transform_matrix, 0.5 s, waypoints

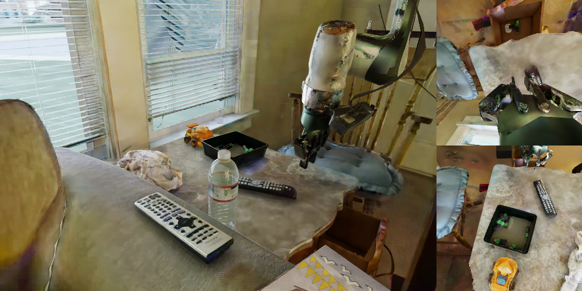R 414 50 98, 8 -15 -99, 26 96 -12, 32. Camera 222 786 449, 50 -77 -40, -83 -55 2
matrix: -0.963 0.256 0.081 0.414 0.243 0.959 -0.147 0.050 -0.116 -0.121 -0.986 0.098; gripper: 0.032

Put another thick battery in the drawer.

matrix: -0.889 0.420 0.180 0.610 0.354 0.882 -0.311 -0.031 -0.290 -0.213 -0.933 0.103; gripper: 0.033
